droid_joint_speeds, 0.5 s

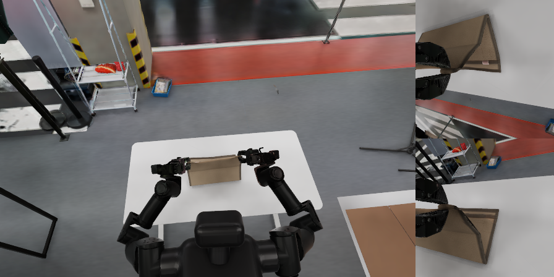R joints -27 -37 21 -111 -145 -22 -72, 563 -183 216, 51 37 -77, -82 -4 -57, 9. L joints -29 30 -31 -117 136 -38 73, 547 106 213, 54 -38 -75, 83 5 56, 9. Camera -103 33 1392, 57 -3 -82, -8 -100 -1

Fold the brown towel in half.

[-0.22, 0.03, 0.16, 0.29, -0.07, 0.06, 0.06, 1.00, -0.16, -0.02, -0.07, 0.27, 0.13, 0.07, -0.08, 1.00]
